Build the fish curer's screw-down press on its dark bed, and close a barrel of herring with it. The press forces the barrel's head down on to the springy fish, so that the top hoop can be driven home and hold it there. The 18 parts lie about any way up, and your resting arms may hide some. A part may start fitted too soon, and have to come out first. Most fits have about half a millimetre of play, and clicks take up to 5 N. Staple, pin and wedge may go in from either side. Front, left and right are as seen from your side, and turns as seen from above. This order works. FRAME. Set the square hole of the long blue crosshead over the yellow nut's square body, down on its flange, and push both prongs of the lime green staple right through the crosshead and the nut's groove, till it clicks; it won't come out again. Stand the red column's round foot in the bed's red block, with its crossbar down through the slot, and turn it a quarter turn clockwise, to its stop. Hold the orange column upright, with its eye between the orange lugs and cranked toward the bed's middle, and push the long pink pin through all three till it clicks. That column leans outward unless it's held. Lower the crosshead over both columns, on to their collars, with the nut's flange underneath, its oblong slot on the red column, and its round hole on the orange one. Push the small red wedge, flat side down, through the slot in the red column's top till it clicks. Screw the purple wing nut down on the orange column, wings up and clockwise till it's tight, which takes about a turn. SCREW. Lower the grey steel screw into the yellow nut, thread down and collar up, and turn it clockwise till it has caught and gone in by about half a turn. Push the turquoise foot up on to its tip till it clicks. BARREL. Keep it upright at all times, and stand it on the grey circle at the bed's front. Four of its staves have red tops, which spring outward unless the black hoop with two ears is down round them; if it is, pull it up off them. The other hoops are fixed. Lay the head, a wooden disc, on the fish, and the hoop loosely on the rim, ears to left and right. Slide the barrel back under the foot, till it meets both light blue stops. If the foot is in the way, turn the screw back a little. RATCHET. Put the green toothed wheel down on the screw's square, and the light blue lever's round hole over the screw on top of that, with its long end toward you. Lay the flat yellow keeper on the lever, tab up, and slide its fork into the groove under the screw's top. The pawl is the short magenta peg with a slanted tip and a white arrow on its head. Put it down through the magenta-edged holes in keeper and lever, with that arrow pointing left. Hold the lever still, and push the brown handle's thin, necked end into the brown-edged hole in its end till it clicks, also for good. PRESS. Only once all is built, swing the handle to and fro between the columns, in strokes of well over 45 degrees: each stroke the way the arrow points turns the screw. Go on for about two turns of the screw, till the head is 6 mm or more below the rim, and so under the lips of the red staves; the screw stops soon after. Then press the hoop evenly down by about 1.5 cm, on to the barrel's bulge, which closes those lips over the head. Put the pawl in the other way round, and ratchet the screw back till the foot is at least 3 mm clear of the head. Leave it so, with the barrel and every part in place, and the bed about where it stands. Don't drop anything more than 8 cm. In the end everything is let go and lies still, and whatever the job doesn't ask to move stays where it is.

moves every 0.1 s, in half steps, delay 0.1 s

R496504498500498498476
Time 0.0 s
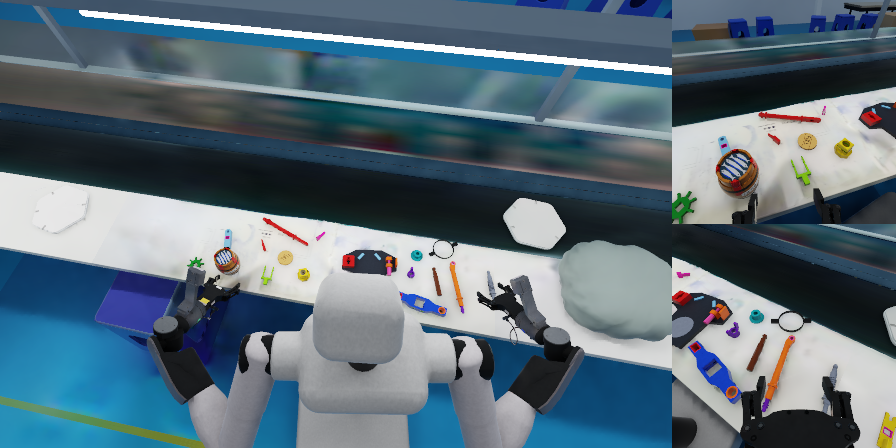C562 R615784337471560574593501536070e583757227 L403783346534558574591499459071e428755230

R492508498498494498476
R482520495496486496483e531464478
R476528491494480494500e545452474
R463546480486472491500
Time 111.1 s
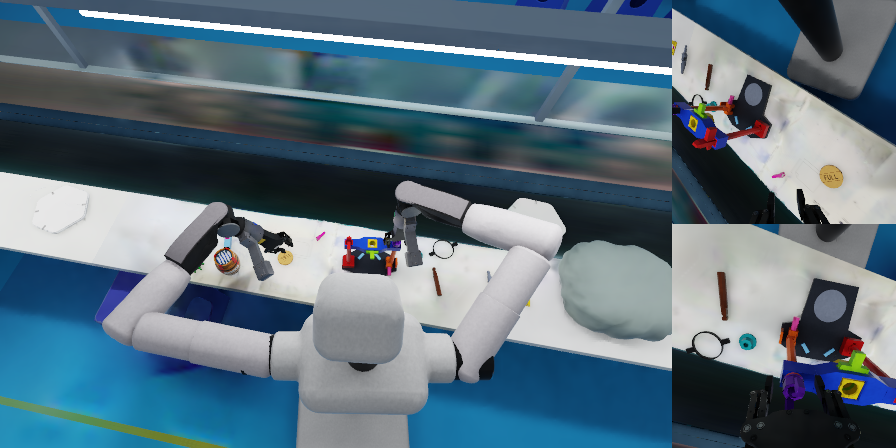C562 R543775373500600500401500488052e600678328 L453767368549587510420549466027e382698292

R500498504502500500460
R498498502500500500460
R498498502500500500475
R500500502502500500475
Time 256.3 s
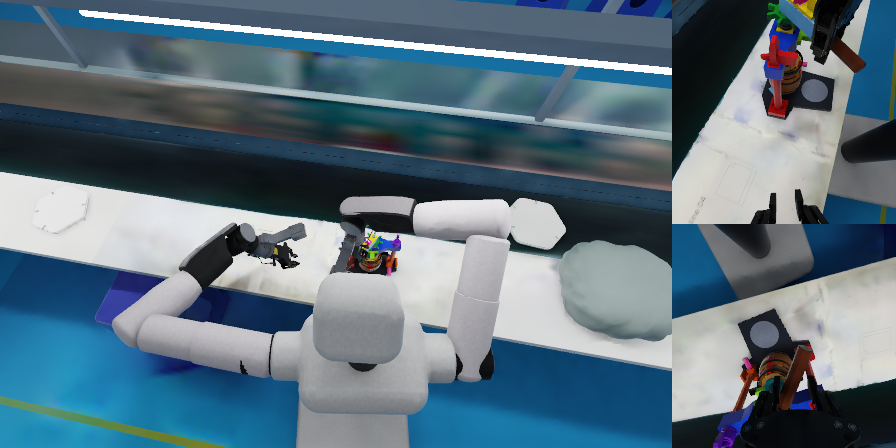C562 R503772361500600500414500551033e572669335 L458787365549586511520500402023e382706293

R491504514500510500500
R507502486500488500500
R538502456500466498500
R559500443500450498500
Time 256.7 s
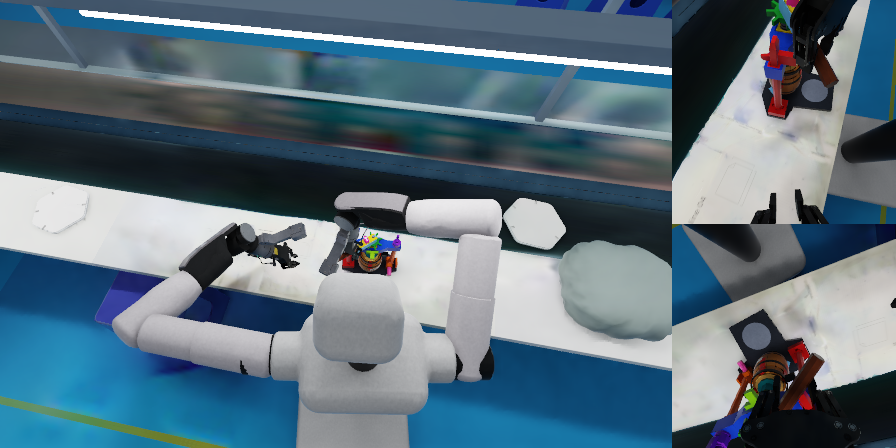C562 R504772360500600500411500546033e573670335 L458787365549586511520500402023e382706293

R593500445500436500500
R616498454500430500500
R631498485500430500500
R631498513500428500500
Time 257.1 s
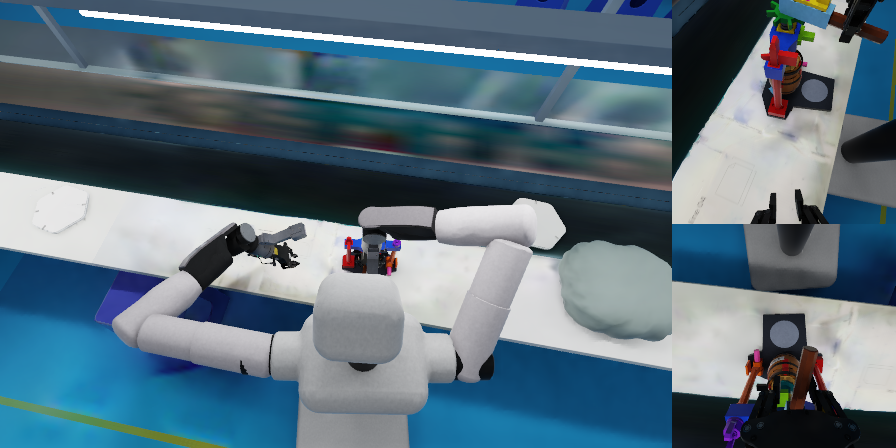C562 R525772352500600500400500495033e589669329 L458787365549586511520500402023e382706293

R608500539498438500500e597550469
R583500548498448502500e575562484
R548504544498466504500
R528504531498480502500
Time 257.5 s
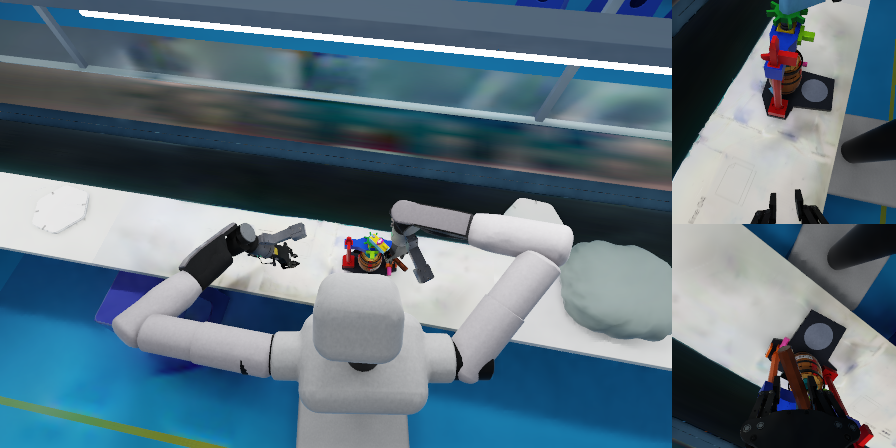C562 R541772359501600500409501458033e603674324 L458787365549586511520500402023e382706293

R502504506500500500500
R487504487500516500500
R460502462500534500500
R439500451502550498500
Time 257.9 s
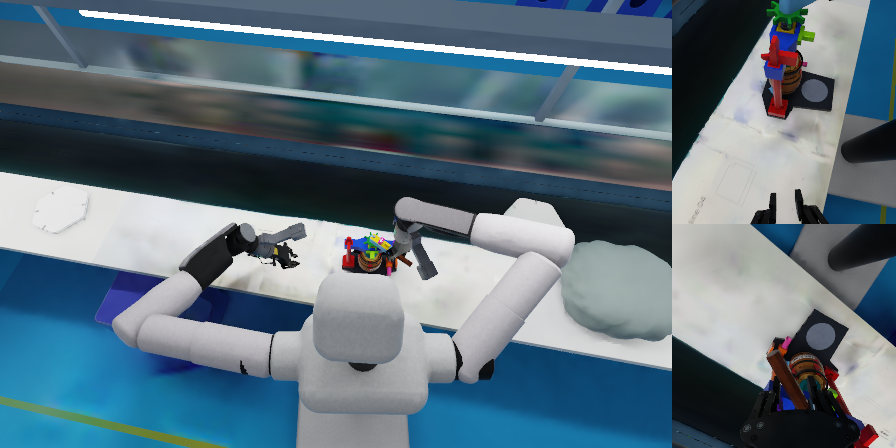C562 R541772359499600499408499462033e603675324 L458787365549586511520500402023e382706293

R410502457502560496500
R388502468502568496500
R378502502502570498500
R377504530500572498500
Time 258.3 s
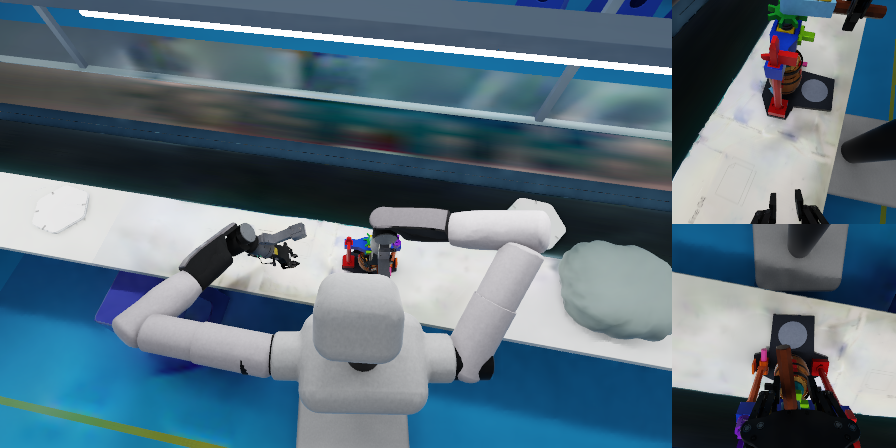C562 R521772352499600499400500509033e589670329 L458787365549586511520500402023e382706293

R401506553500566498500
R421506560502556498500
R453504550502540498500
R472504535500526500500
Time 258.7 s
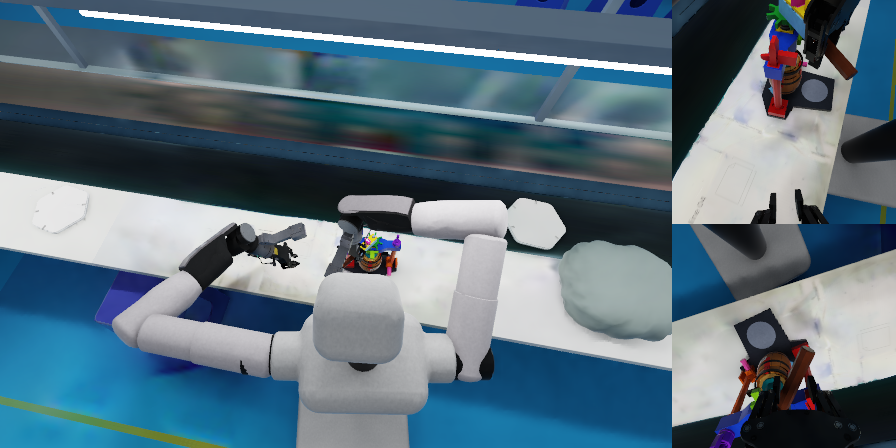C562 R502772362500600500415500553033e572672337 L458787365549586511520500402023e382706293

R498504506500506500500
R511504483500488500500
R538502456500464500500
R559500445500450500500
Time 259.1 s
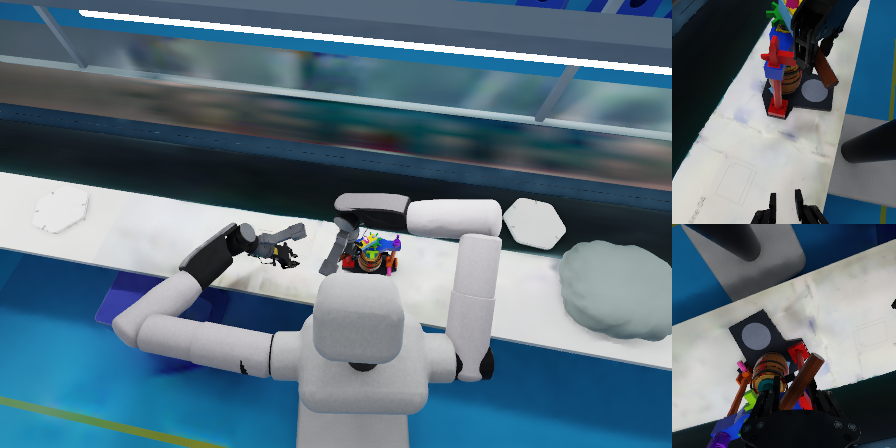C562 R503773360499600500411499545033e574672336 L458787365549586511520500402023e382706293

R593500445500438498500
R618498454500430498500
R631498485500428500500
R631498513498428500500
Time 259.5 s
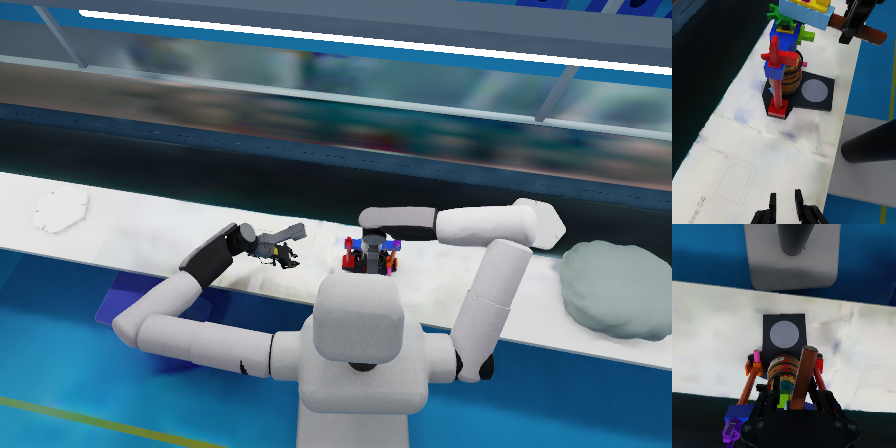C562 R525773352500600500400500494033e590670329 L458787365549586511520500402023e382706293

R608500539498440500500
R583500550500448502500
R550502545500466502500
R530504531498480502500
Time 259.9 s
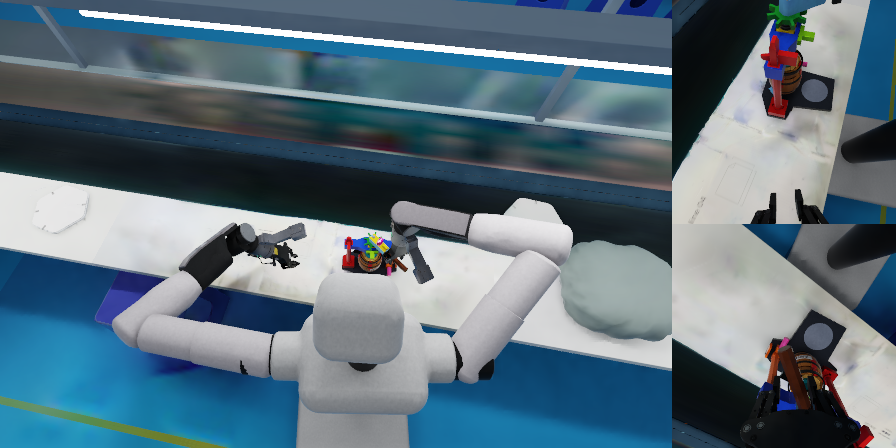C562 R541772359501600500409501458033e603674324 L458787365549586511520500402023e382706293

R502504506500498500500e506516504
R487504485500516500500
R458502460500536500500
R439502451500550500500
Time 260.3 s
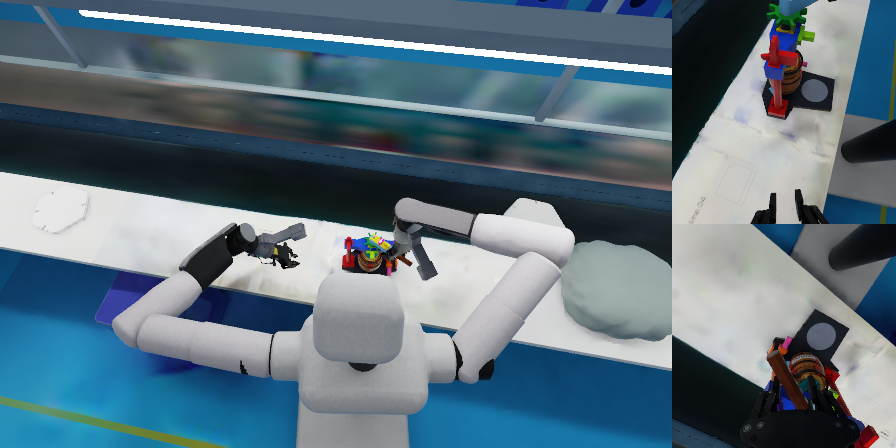C562 R541773359499600499408499462033e603676324 L458787365549586511520500402023e382706293

R410502457502560498500
R388502468502568496500
R378502500500570496500
R377504530500572498500
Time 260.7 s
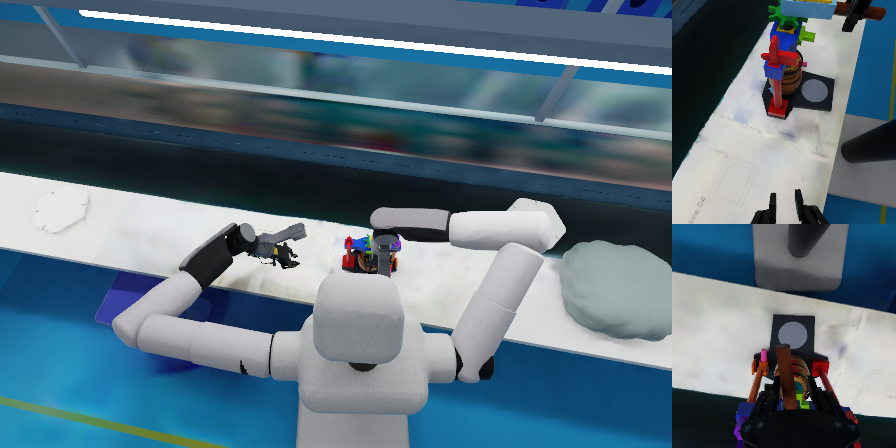C562 R521772352499600499400499509033e590671330 L458787365549586511520500402023e382706293

R399506553502566498500
R421506560502556498500
R453504550500540498500
R474504535500526500500
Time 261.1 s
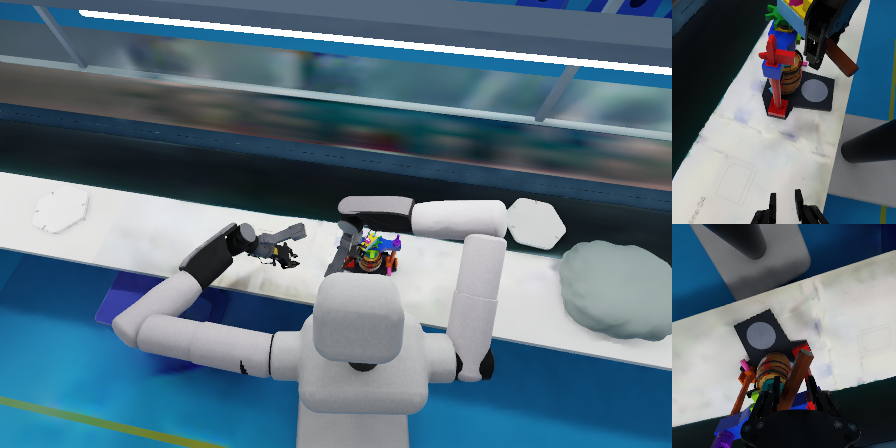C562 R503773361500600500414500550033e573673337 L458787365549586511520500402023e382706293

R489504519500514500500
R496502506
hold
hold
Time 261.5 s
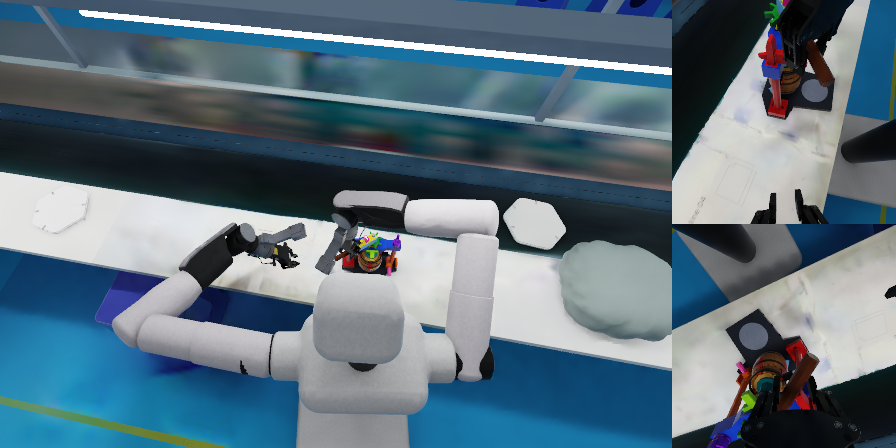C562 R501773365500600500418500558033e570674338 L458787365549586511520500402023e382706293

hold
R509500490500492500500
R517500479500482500500
R540498460500464500500
R559498445500450500500
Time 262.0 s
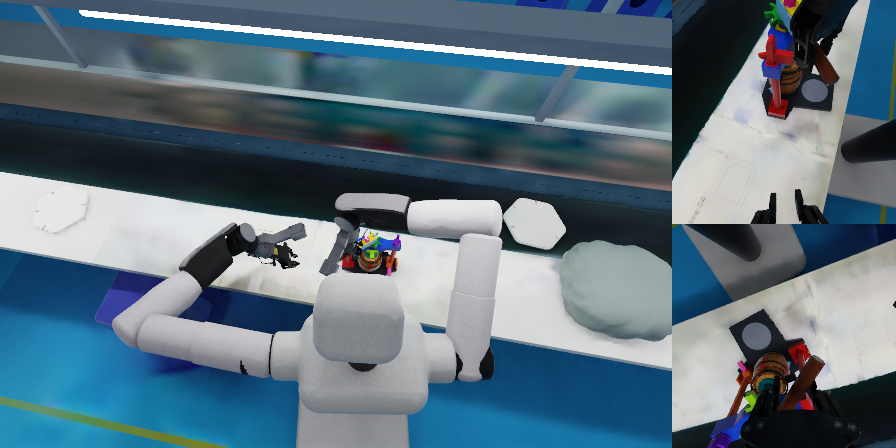C562 R503773361500600500413500549033e573673337 L458787365549586511520500402023e382706293

R593498445500438500500
R616498454500428500500e600478451
R630498487500428500500e607494446
R631498513500428500500
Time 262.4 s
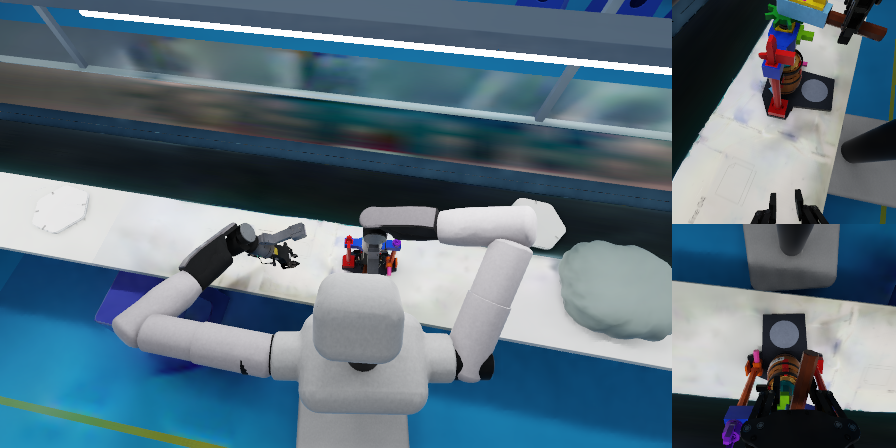C562 R522773353500600500400500502033e588671331 L458787365549586511520500402023e382706293

R608500539500438500500
R585500548498448500500
R552500543498464502500e540542492
R530502531498478502500e526536499
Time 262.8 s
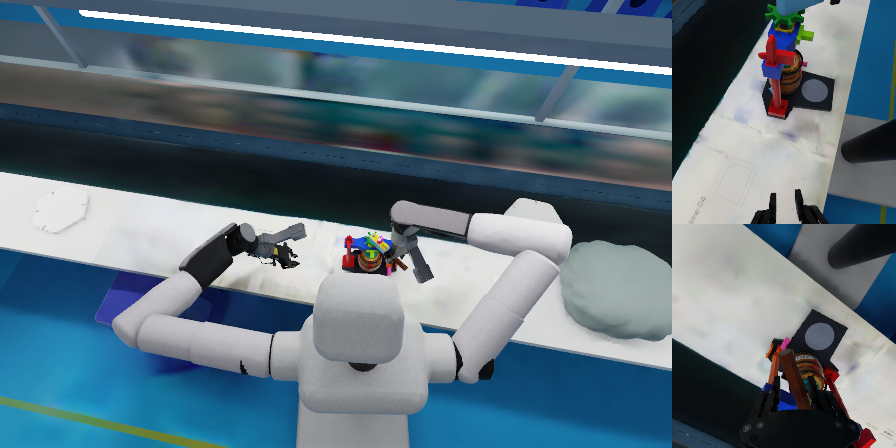C562 R542773360501600500409501458033e603675324 L458787365549586511520500402023e382706293

R500502502500500502500
R485502483500516502500
R460502460500534500500
R441500449500548498500
